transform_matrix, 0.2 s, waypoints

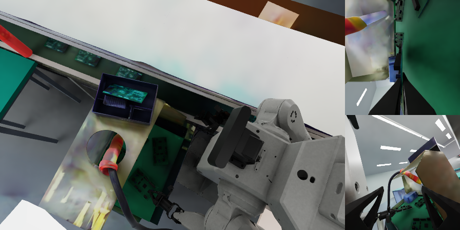R 225 -130 293, 55 63 55, 84 -40 -38, 88. L 279 337 71, 96 -9 -26, -26 -1 -97, 2. Camera 244 141 1275, 13 -23 -96, -86 -51 0
right matrix: 0.020 0.837 0.546 0.225 -0.664 -0.397 0.633 -0.130 0.747 -0.376 0.548 0.293; gripper: 0.088
left matrix: -0.084 -0.257 0.963 0.279 -0.996 -0.010 -0.090 0.337 0.032 -0.966 -0.255 0.071; gripper: 0.002

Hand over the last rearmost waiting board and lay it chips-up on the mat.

right matrix: 0.023 0.837 0.546 0.225 -0.666 -0.394 0.633 -0.130 0.746 -0.379 0.549 0.293; gripper: 0.090
left matrix: -0.059 -0.251 0.966 0.275 -0.998 0.041 -0.050 0.340 -0.027 -0.967 -0.253 0.062; gripper: 0.000
